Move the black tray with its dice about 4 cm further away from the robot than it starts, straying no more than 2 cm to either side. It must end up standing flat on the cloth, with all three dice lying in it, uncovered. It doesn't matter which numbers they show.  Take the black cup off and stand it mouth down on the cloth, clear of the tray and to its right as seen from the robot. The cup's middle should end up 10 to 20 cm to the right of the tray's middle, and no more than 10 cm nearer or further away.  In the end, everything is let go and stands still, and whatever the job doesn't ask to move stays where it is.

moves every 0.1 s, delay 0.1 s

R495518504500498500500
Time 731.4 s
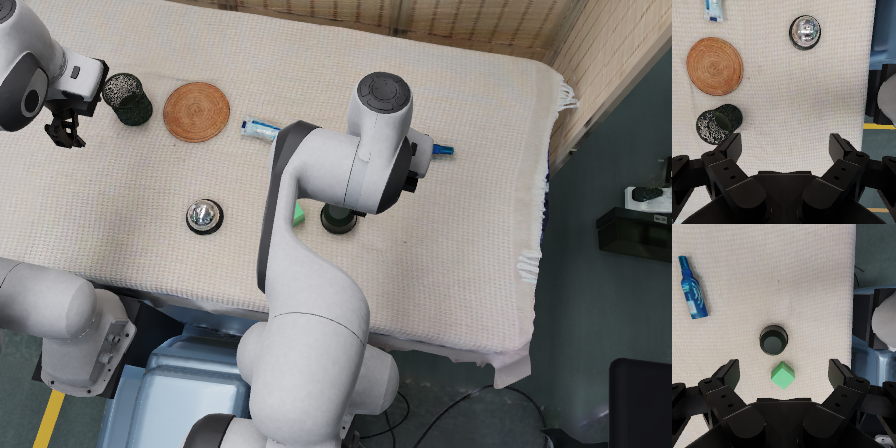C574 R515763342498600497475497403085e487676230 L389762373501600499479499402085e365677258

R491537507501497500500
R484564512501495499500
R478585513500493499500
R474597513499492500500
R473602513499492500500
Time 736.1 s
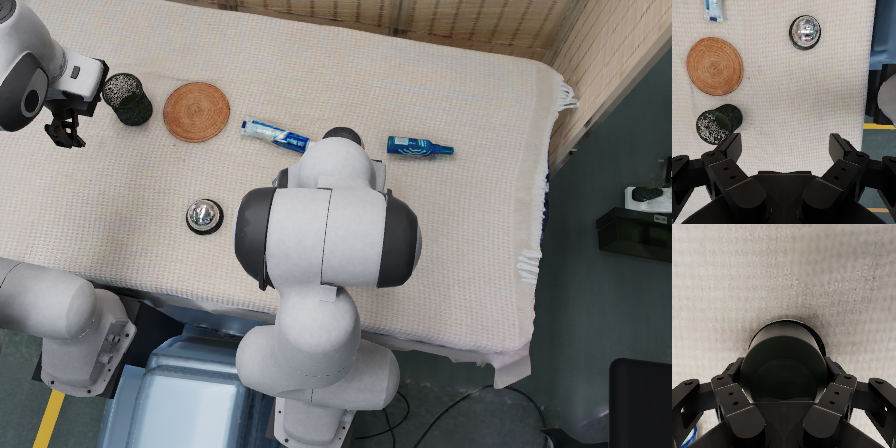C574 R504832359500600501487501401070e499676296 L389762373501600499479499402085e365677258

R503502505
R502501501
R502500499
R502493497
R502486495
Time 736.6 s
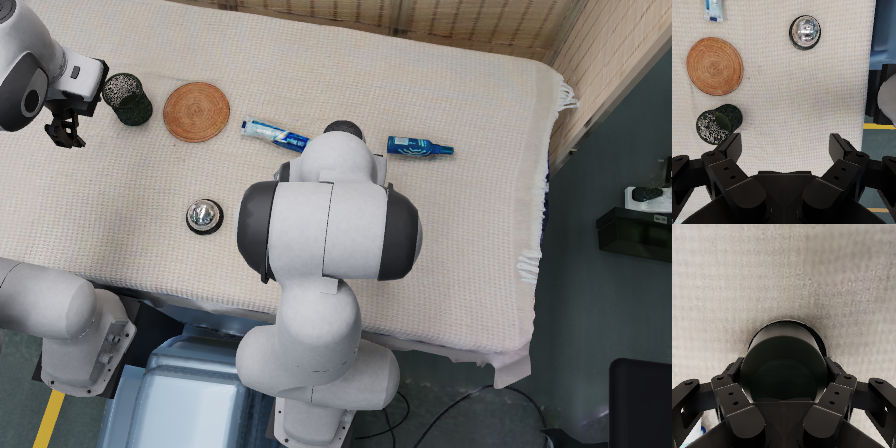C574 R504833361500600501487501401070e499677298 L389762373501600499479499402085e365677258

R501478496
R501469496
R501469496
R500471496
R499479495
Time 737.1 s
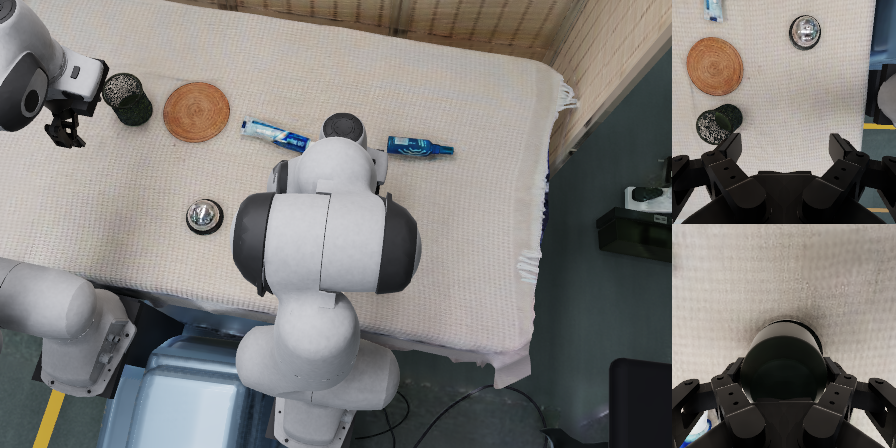C574 R505827362501600499487499401070e498675294 L389762373501600499479499402085e365677258

R499487493
R498492492
R498495491
R498495491
R498495492
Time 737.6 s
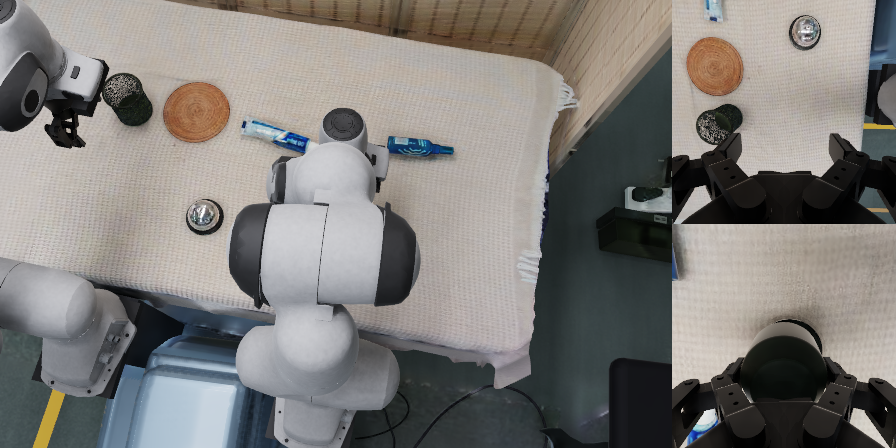C574 R505824362501600499487500401070e498673290 L389762373501600499479499402085e365677258

R498495493
R498495495
R499496497
R500498499
hold
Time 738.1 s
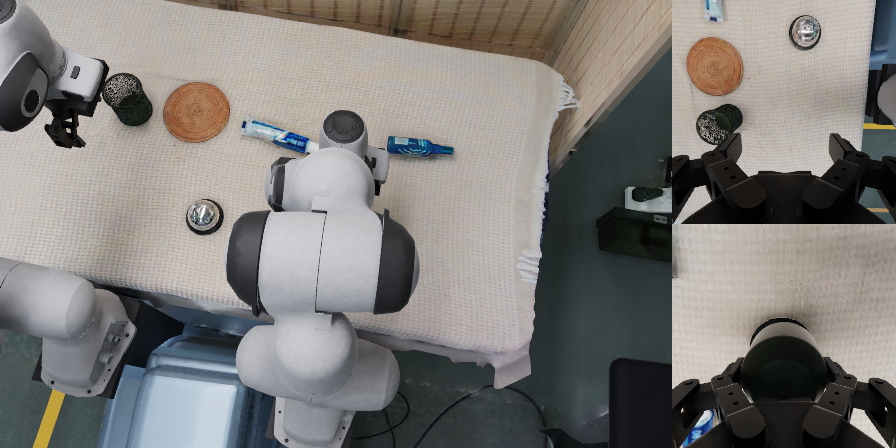C574 R504823360500600499487499401070e497673288 L389762373501600499479499402085e365677258

hold
R500502501
R499502501
R499502501
R500502501
R500502501
R500502501
R500502501
R510502500
R519502499
R538501497
R554501495
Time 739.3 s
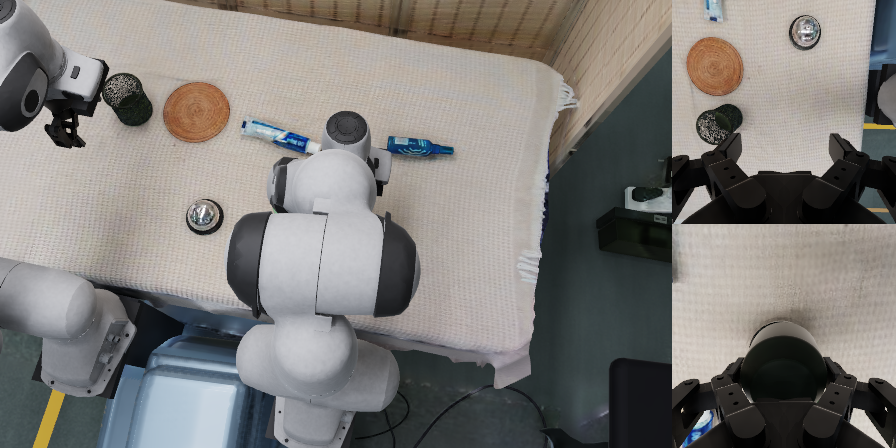C574 R507823360500600499488499401070e498673287 L389762373501600499479499402085e365677258

R566503494
R571504494
R565511496
R557518499
R542524502
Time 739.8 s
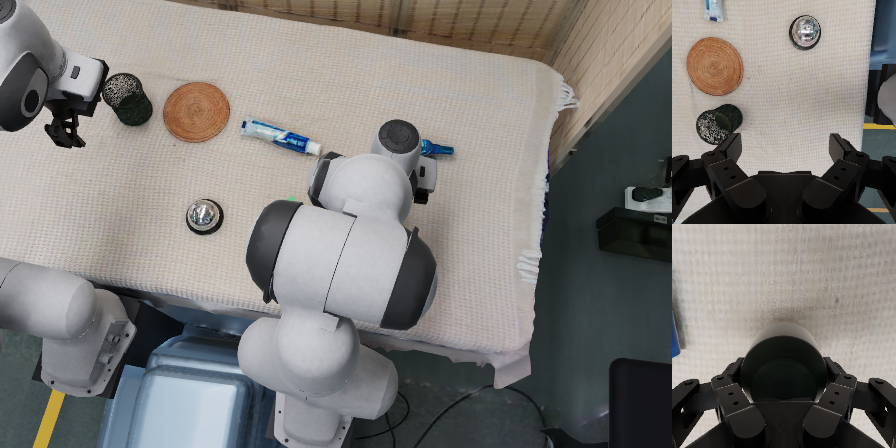C574 R529824356500600499487499401070e503673288 L389762373501600499479499402085e365677258

R531528505
R519527506
R512523507
R509516507
R507510508
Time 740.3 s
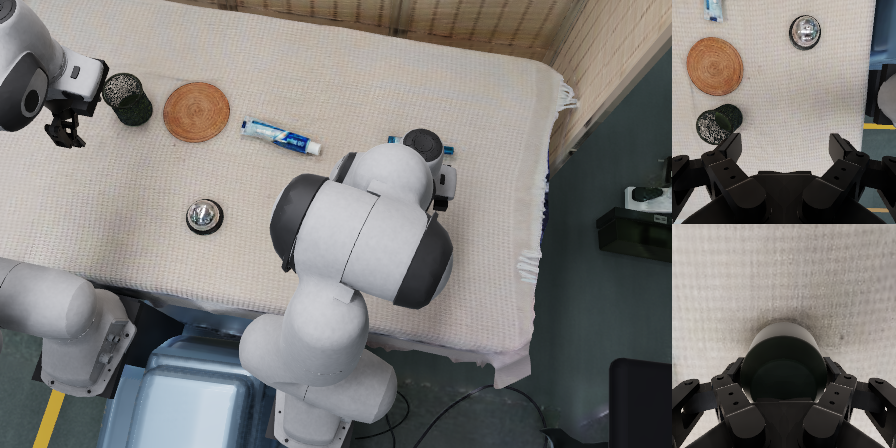C574 R537831354499600498487498401070e509677296 L389762373501600499479499402085e365677258

R507505508
R506503507
R506502506
R506501506
R506502506
R506502506
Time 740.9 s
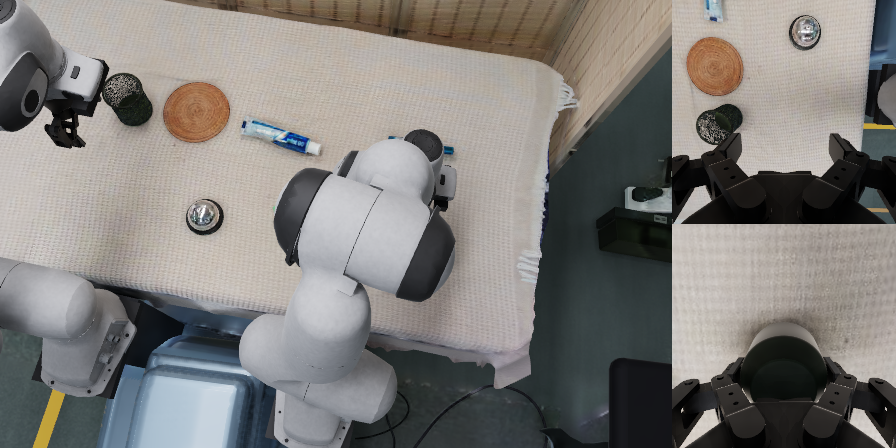C574 R538833355499600498487498401070e509678298 L389762373501600499479499402085e365677258

R505502504
R504502502
R503501501
hold
hold
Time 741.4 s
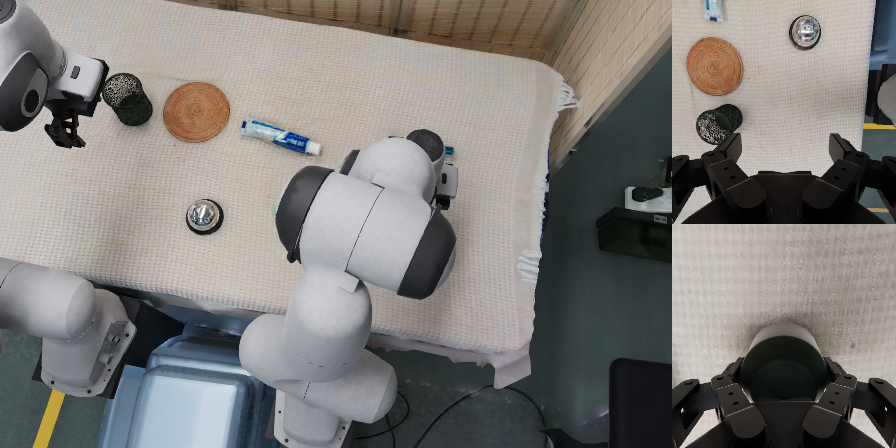C574 R539833356500600499488499401070e510679299 L389762373501600499479499402085e365677258

hold
hold
hold
hold
hold
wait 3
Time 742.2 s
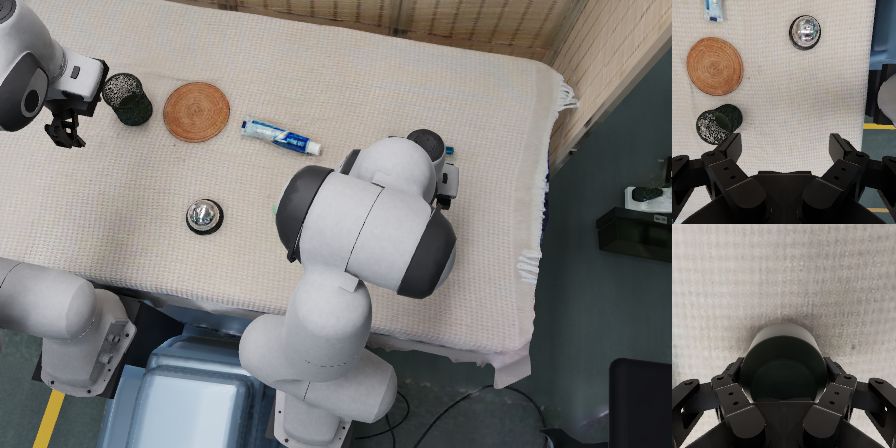C574 R539833356500600499488499401070e510679299 L389762373501600499479499402085e365677258

R498500500500500500515
R498499500500500500515
R498496499500500500515
R499492498500500500509
R500478497
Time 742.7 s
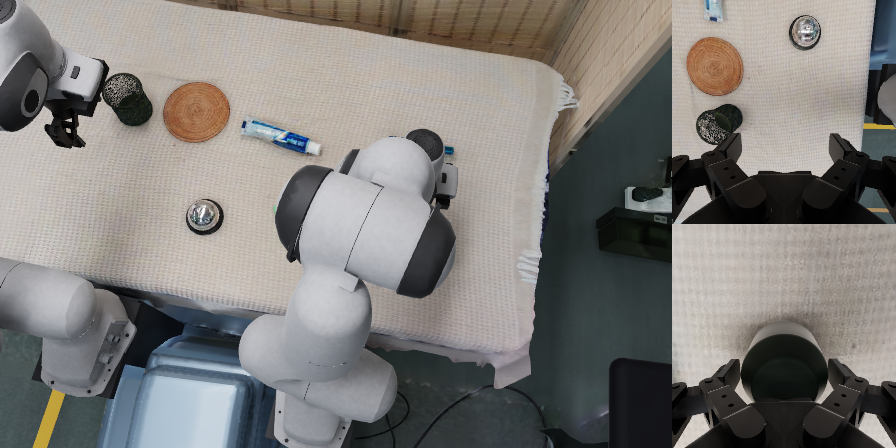C574 R539833357500600499488499401084e509678298 L389762373501600499479499402085e365677258

R500465496
R499443496
R498426495
R492414495
R487409495
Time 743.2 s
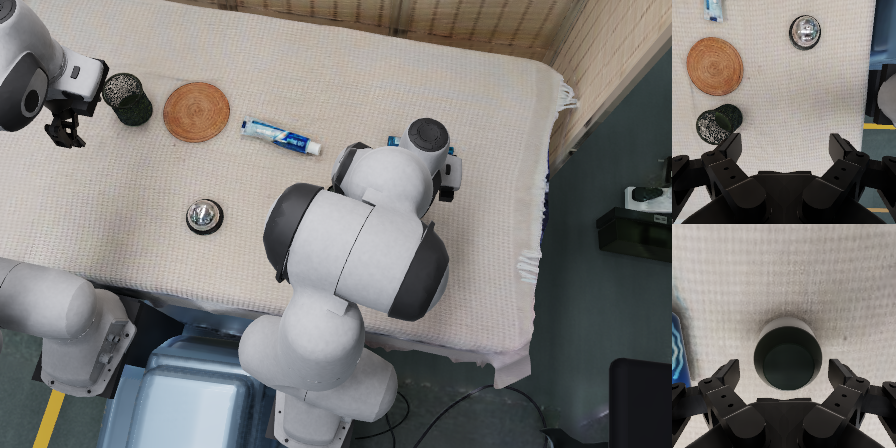C574 R539822358499600499489499401085e506674290 L389762373501600499479499402085e365677258

R482416494
R480426494
R483444493
R486458493499502498500
R492474493499502498500
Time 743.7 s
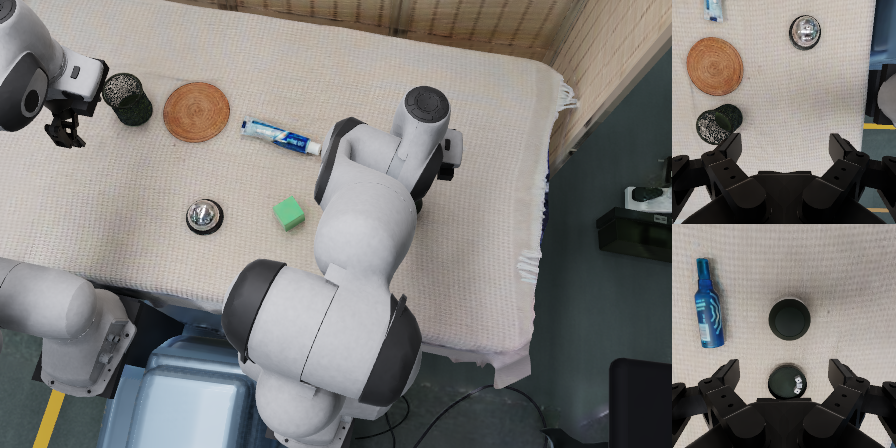C574 R533796359498600501490501401085e497669268 L389762373501600499479499402085e365677258

R496484493498503498500
R499490492498503498500
R500493492498503498500
R501493493498503498500
R501493493498502498500
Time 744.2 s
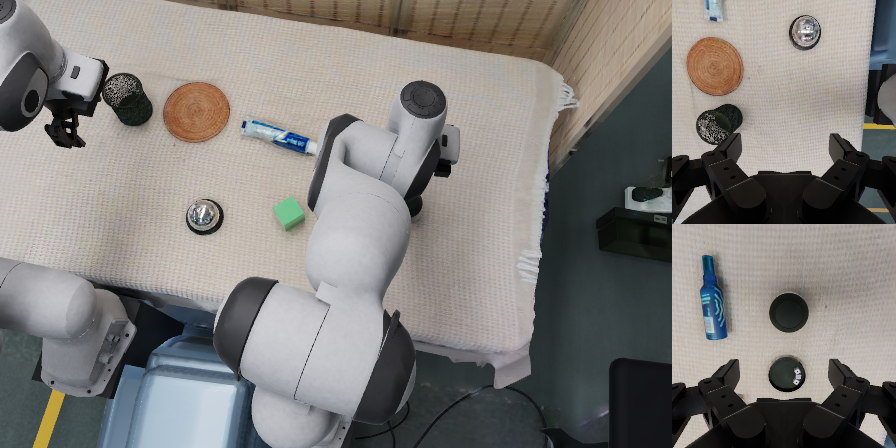C574 R531793359498600501490501401085e496669263 L389762373501600499479499402085e365677258

R501493493498502498500
R501493494498502498500
R501494496
R502496497
R503499498
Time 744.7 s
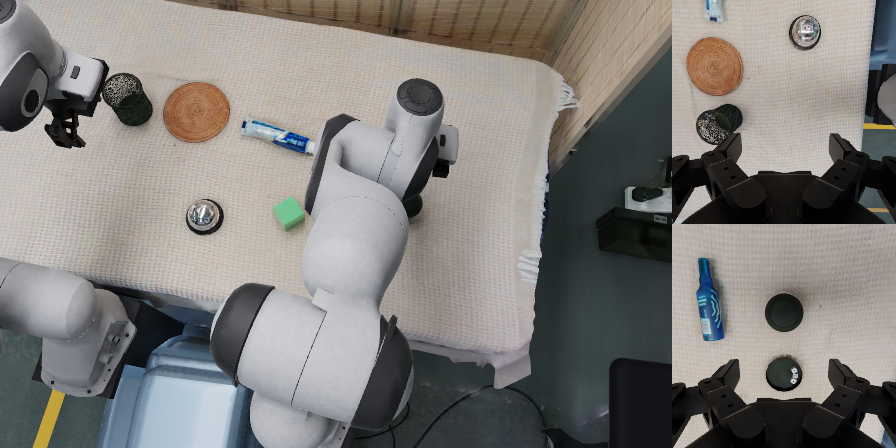C574 R531791358499600499488499401085e495669262 L389762373501600499479499402085e365677258

R502501499
R501502500
R500502500
R499502500
R500502500
R500502500
R500502500
R500502500
R500502500
R500502500
hold
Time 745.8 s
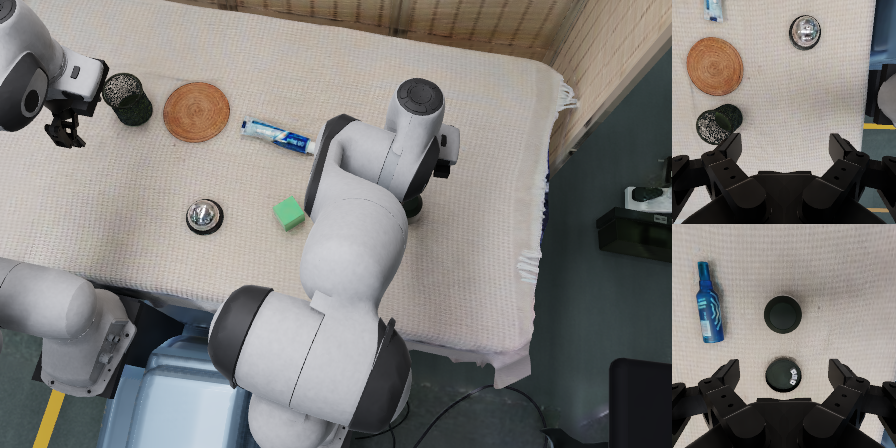C574 R532790357500600499488499401085e494669261 L389762373501600499479499402085e365677258

hold
hold
hold
hold
hold
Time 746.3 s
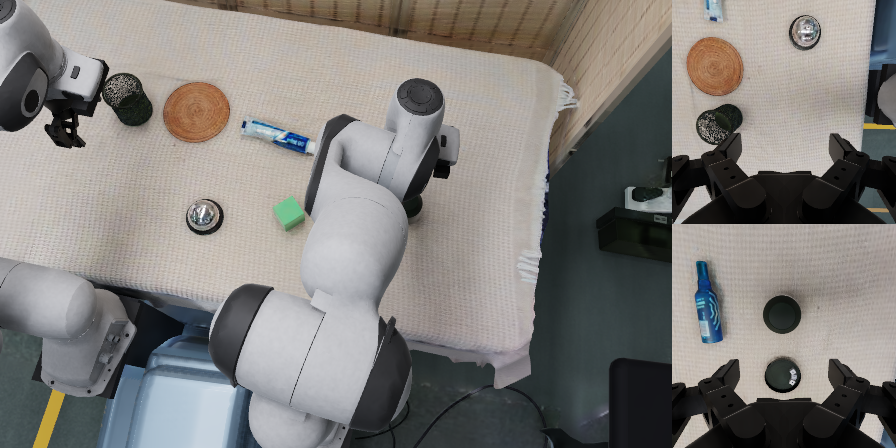C574 R532791357500600499488499401085e495669262 L389762373501600499479499402085e365677258

hold
hold
hold
hold
hold
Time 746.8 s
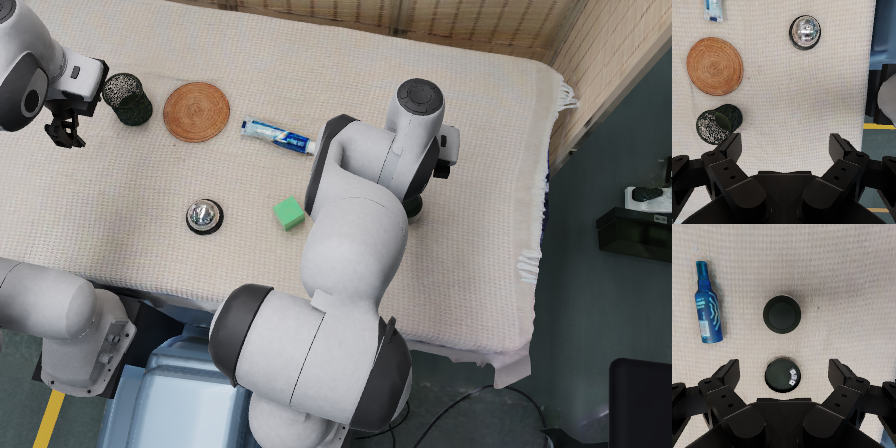C574 R532791357500600499488499401085e495669262 L389762373501600499479499402085e365677258

hold
hold
hold
hold
hold
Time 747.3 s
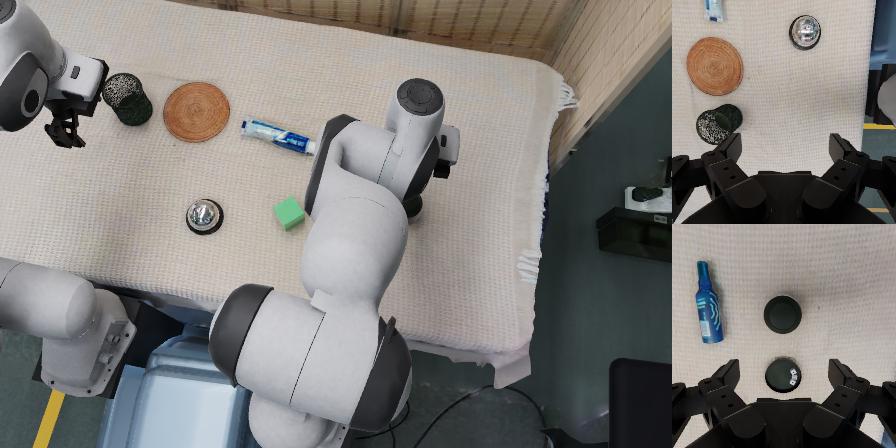C574 R532791357500600499488499401085e495669262 L389762373501600499479499402085e365677258

done
